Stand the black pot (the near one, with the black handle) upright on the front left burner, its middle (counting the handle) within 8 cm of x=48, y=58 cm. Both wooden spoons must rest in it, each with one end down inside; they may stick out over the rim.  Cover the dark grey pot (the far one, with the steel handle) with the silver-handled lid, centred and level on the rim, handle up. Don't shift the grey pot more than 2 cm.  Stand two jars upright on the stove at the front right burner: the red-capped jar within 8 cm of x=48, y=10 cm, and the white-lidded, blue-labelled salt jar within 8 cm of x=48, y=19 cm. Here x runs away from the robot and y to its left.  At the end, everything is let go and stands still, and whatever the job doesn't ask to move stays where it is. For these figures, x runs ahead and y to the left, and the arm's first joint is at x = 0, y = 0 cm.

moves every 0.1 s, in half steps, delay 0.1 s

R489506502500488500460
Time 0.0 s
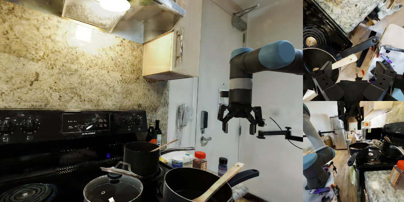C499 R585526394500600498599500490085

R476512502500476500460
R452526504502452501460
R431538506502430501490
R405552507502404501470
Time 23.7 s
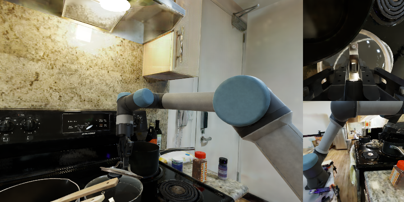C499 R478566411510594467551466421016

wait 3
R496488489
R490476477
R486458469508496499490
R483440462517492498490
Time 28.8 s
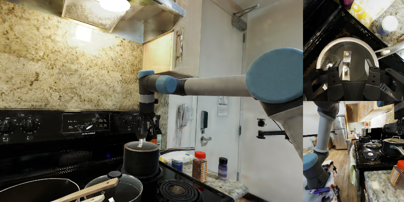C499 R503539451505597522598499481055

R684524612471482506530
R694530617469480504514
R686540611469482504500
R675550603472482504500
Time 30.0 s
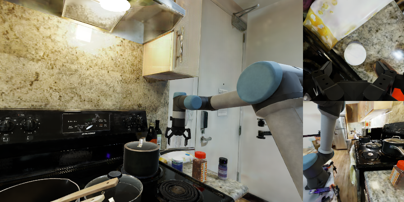C499 R544564476500600501600500495085

R503528500
R503516500
R503510500
R503508500
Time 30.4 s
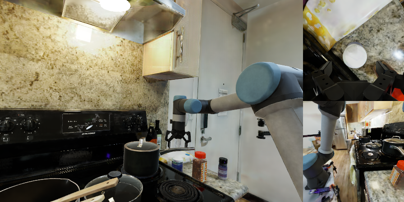C499 R544567476500600500600500495085

R502506501
R500504500
hold
hold
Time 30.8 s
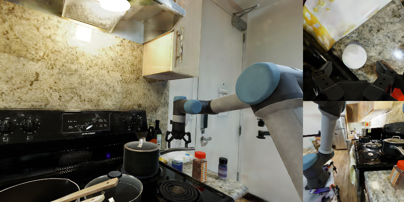C499 R544568476500600500600500495085

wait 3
R500516500
R503534500
R503562500
R503584500
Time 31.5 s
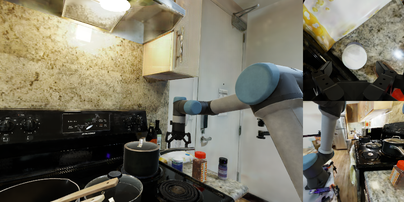C499 R544571476500600500600500495085

R503588500
R502584501
R502570501
R500558500
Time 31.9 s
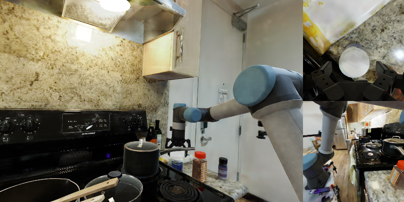C499 R544579476500600500600500495085

R500540500
R500524500
R500512500500500500460
R500504500500500500460
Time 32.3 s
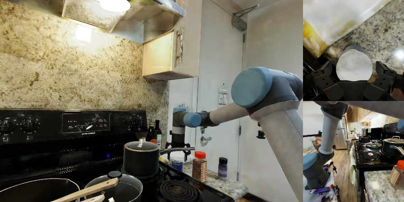C499 R544585476500600500600500495085

R500502500500500500460
hold
R500500500500500500460
R501500498500500500460
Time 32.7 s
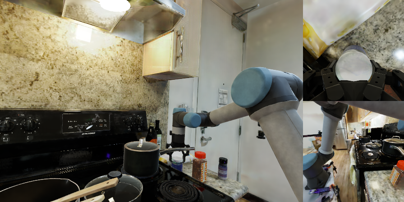C499 R544585476500600500600500495061

R501500498500500500460
R500482500500500500460
R500462500
R500420500
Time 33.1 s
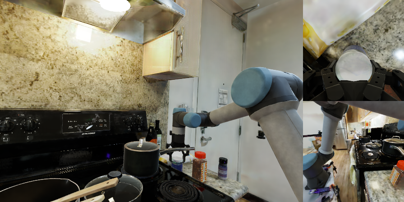C499 R544585476500600499600500495061

R500380500502496501490
R500334500502492501490
R500300500504488501490
R500284500504486501490
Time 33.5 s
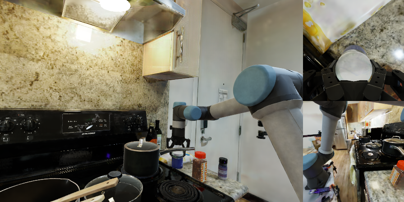C499 R544574476500600499600500497061

R500276497504484501490
R495300476504482501490
R491324456504482501490
R481368411504482501490
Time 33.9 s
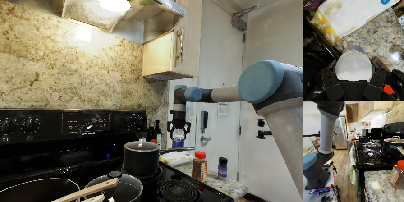C499 R544547475500600500600500504061

R472406374504482501490
R460438336504480501490
R455462307504480501490
R451480289503480502490
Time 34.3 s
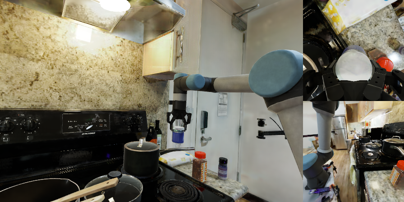C499 R540537460500600501599500511061

R449490277505480504490
R449508275505478504490
R450524273506478502490
R451554281506476502490
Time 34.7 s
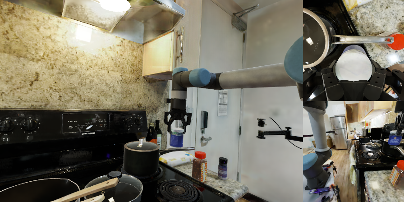C499 R534537433499600502598501520061

R453578288506476502490
R458602309506476502490
R461616324504478501490
R469618357503482502490
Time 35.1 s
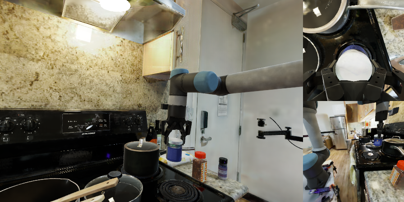C499 R528547409498600504595501530061

R476618385503484502490
R485600424503490502490
R491584451502492501490
R495564474
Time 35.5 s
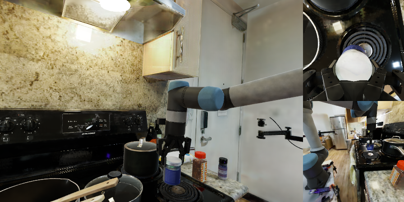C499 R525560397498600504594501535061

R498550486
R498532493
R500520497
R500510497
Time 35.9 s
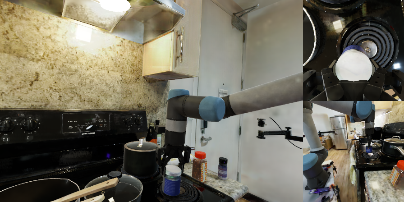C499 R525566395497600504593501536061

R498504499
hold
hold
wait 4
R502500501500500500524
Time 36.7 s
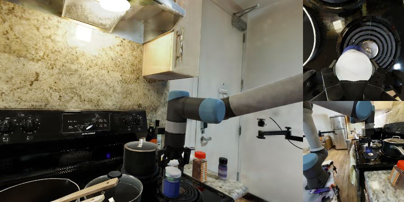C499 R525567394497600504593501537061

R502500501500502500524
R502498501500502500524
R502498501500502500524
R500480500500500500524
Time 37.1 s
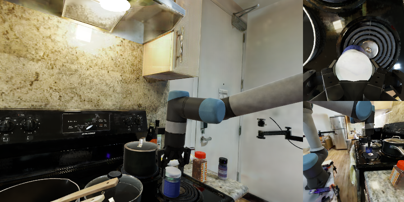C499 R525567394497600504593501536069

R500462500500500500509
R503426502
R504394505
R517380520500498500500
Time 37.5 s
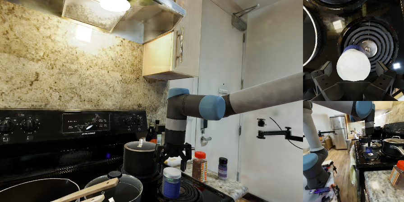C499 R525564394497600504593501536085

R531372536500496500500
R557392565500490500500
R579414589498486499500
R604442615498482499500
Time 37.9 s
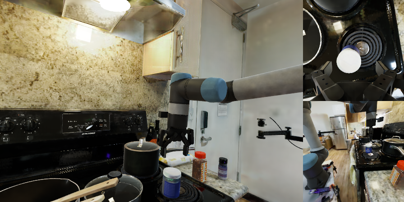C499 R529549400498600504592501538085

R621464635497480498500
R633478649497480498500
R642488658497478498500
R644498662497478498500
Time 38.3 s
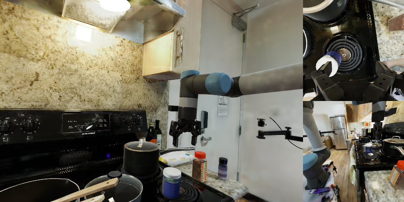C499 R544545416498600503589500546085

R645506663497476498500
R638516656497478498500
R632522648497478498500
R614528628497482498500
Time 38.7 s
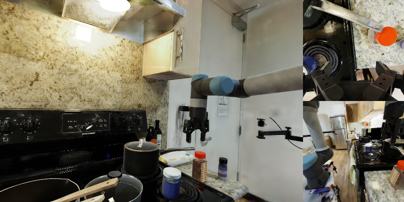C499 R559545433499600502585500553085

R598530610497484498500
R574526585497488498500
R557522565498490499500
R535514543498494499500
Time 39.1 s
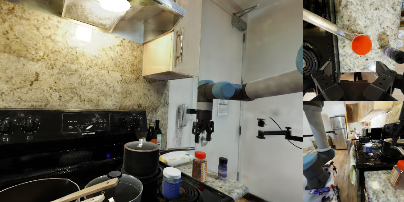C499 R572549448500600500581500559085

R522510527
R511504516
R506502509
R502500507
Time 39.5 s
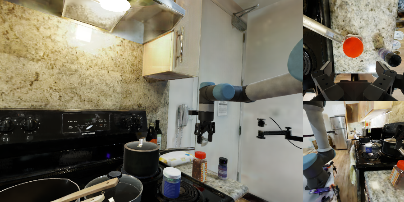C499 R574550450500600500580500560085

R502500504
hold
hold
hold
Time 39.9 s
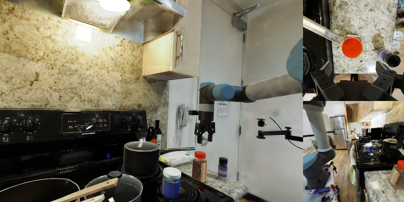C499 R574550451500600500580500560085

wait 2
R494502505500486500500
R487502510500472500500
R480512517500452500500
R473520522500436500500
R474550521500440500500
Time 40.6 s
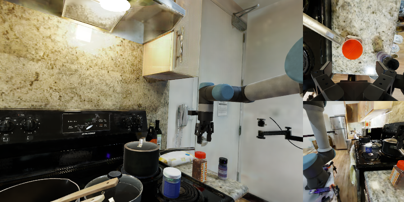C499 R573551452500600500573500568085

R478576516500450500500
R484588511500466500500
R489592504500480500500
R493582500500490500500
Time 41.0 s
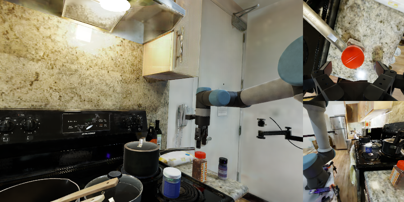C499 R571559455500600500556500583085

R497568498
R498548496
R498532496
R498518496499498502460
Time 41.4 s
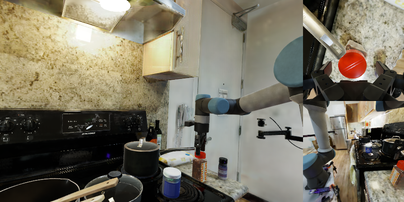C499 R571566455500600500555499584085

R498508496499498502460
R498504496499500502460
hold
R500498497500500500460
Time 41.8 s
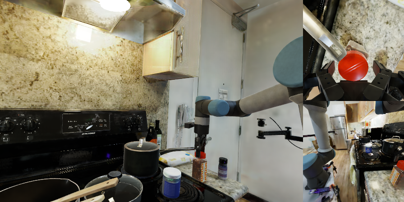C499 R570568455500600500554500584058

R500498500500500500460
R501498498498500499460
R501498498498500499460
R510492487500500500460
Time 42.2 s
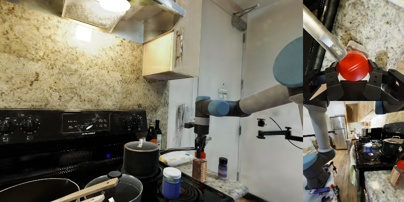C499 R570568455500600500554500584052

R518486476
R529474462
R537462450
R533430455
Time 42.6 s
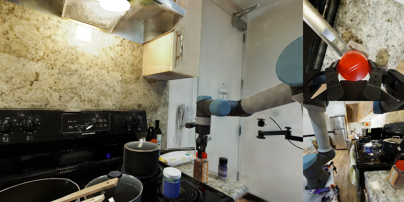C499 R572566452500600500554500584052

R527400463
R511372466503500502490
R496352465
R472362447505500504490
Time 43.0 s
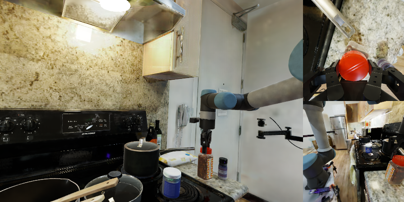C499 R575555447500600500554500584052

R451378426506500502490
R419412395506500502490
R395442370506500502490
R376466348506500502490
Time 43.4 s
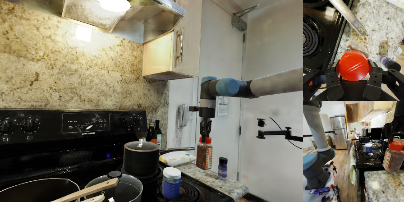C499 R570544440499600502554499584052

R366482335505502504490
R371490339
R378496346505502504490
R398510372
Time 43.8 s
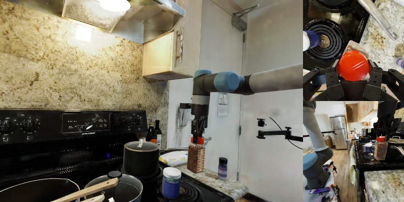C499 R552542419498600503554498584052

R417524393
R442534427
R465542454
R480540473
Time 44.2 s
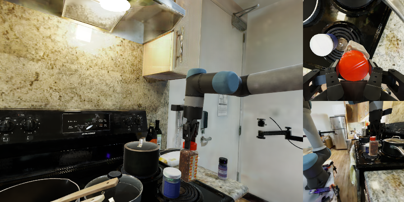C499 R543545408497600504554498584052

R491536486
R496524492
R498514496
R500506497
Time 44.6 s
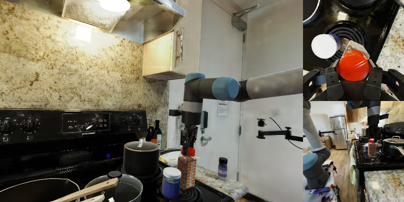C499 R542550406497600505554498584052

hold
hold
hold
R500496500
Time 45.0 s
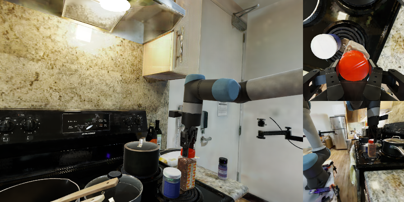C499 R542550406497600505554498584052

R500496500
R500496500
R500496500
R500496500
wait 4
R500500500500498500533
R500500500500500500533
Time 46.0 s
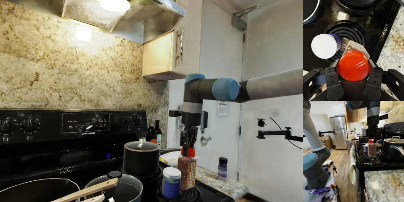C499 R542550406497600505555498584052

R500500500500500500533
R500498500500500500533
R500482500500500500531
R501466498500500500516
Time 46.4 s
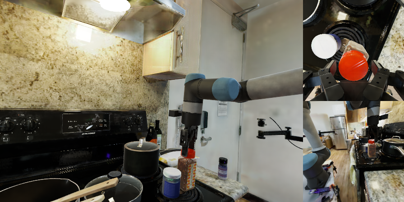C499 R542549406497600505554498584076

R502434497
R504408495
R505396494
R505392494
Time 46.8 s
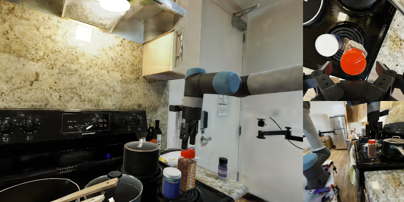C499 R542541405497600505554497584084

R505408494
R504426495
R502452497
R501472498
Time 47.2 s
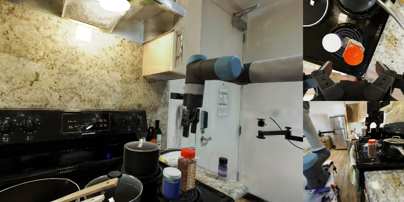C499 R542530405497600505554497584084

R501486498
R500494500
hold
hold
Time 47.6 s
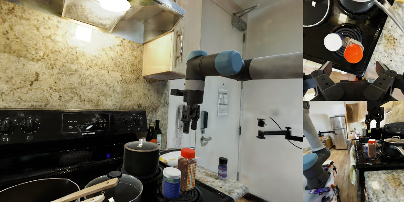C499 R542528405497600505554497584084

hold
hold
hold
hold
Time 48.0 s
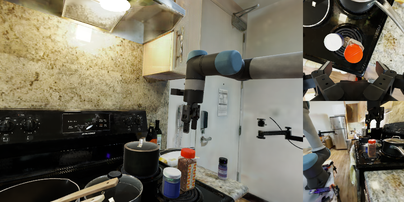C499 R542528405497600505554497584084

hold
hold
hold
hold
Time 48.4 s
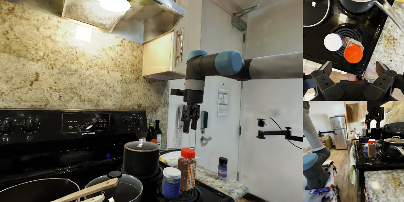C499 R542528405497600505554497584084

hold
hold
hold
hold
